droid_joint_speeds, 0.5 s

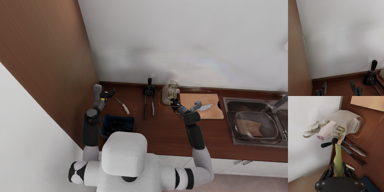R joints 15 40 1 -119 142 -3 -72, 507 -227 266, 74 34 -57, -56 -14 -82, 23. L joints -10 9 -1 -116 -9 50 -6, 574 218 280, 96 -14 -24, -15 -99 1, 70. Camera -134 -42 1257, 56 0 -83, 5 -100 3

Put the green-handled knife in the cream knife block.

[-0.02, -0.01, 0.00, 0.02, -0.01, 0.02, 0.02, 1.00, 0.00, 0.00, 0.00, 0.00, 0.00, 0.00, 0.00, 0.00]
